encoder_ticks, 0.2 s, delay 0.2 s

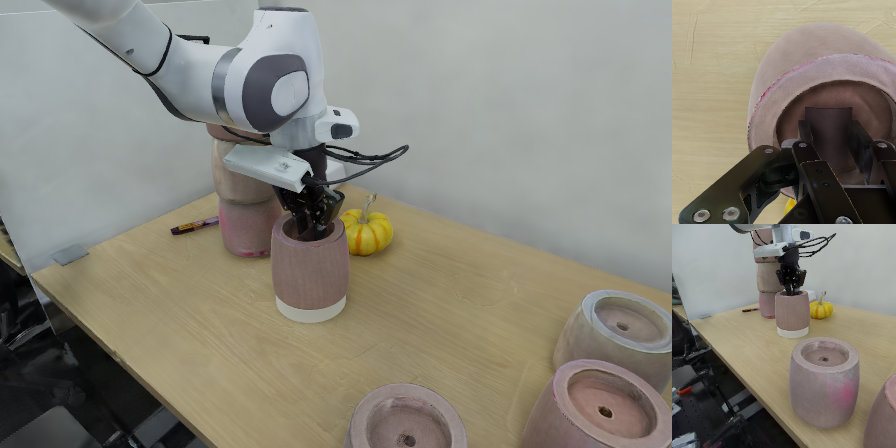R joints 0 4 4 -127 -2 137 5, 558 38 157, 8 -1 -100, 1 100 -1, 31. Camera 76 -368 556, 69 50 -52, 59 -81 0
2052,2096,2094,600,2029,3612,2105,31

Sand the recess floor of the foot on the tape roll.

2062,2095,2101,598,2038,3605,2113,0
